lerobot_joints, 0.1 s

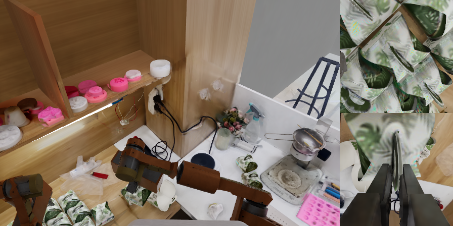R joints 13 110 -149 62 31 -100 104, 509 139 201, 25 8 -96, 37 91 18, 4. L joints 7 96 -105 -116 25 138 -77, 432 453 110, 24 2 -97, 97 -2 24, 84. Camera 5 18 944, 77 2 -64, 2 -100 0
{"right_j1.pos": 13.4, "right_j2.pos": 109.5, "right_j3.pos": -148.6, "right_j4.pos": 61.5, "right_j5.pos": 30.9, "right_j6.pos": -100.0, "right_j7.pos": 103.5, "right_grip.pos": 4, "left_j1.pos": 7.2, "left_j2.pos": 96.3, "left_j3.pos": -105.1, "left_j4.pos": -115.7, "left_j5.pos": 24.9, "left_j6.pos": 138.4, "left_j7.pos": -76.7, "left_grip.pos": 100}

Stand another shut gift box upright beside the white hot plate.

{"right_j1.pos": 12.9, "right_j2.pos": 104.1, "right_j3.pos": -146.1, "right_j4.pos": 65.2, "right_j5.pos": 30.1, "right_j6.pos": -103.1, "right_j7.pos": 108.7, "right_grip.pos": 1, "left_j1.pos": 7.2, "left_j2.pos": 96.3, "left_j3.pos": -105.1, "left_j4.pos": -115.7, "left_j5.pos": 24.9, "left_j6.pos": 138.4, "left_j7.pos": -76.7, "left_grip.pos": 100}
